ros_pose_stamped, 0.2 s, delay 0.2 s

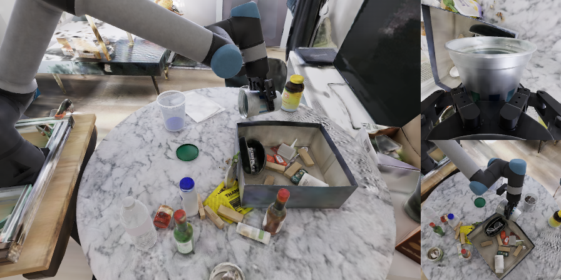R 789 63 195, 25 -33 -91, -11 93 -36, 75. Camera 516 -519 623, 11 72 -69, 99 -15 0
pose: {position: {x: 0.7892, y: 0.0635, z: 0.1951}, orientation: {x: -0.077, y: 0.974, z: -0.177, w: 0.117}}
gripper: {position: 0.0752}

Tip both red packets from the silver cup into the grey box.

pose: {position: {x: 0.7018, y: 0.1945, z: 0.1045}, orientation: {x: -0.326, y: 0.888, z: -0.315, w: -0.079}}
gripper: {position: 0.0749}
